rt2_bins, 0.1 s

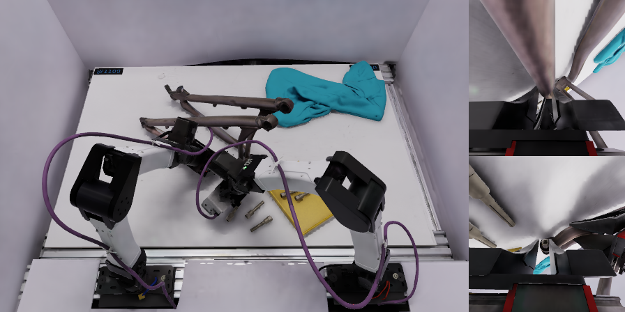R 285 22 30, 32 19 -93, 60 71 36, 24. L 336 89 28, 34 -44 -83, 66 -52 55, 28. Camera -176 24 953, 51 1 -86, 0 -100 -2

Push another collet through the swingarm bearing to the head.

0 128 128 128 128 127 128 169 128 128 128 128 128 128 255
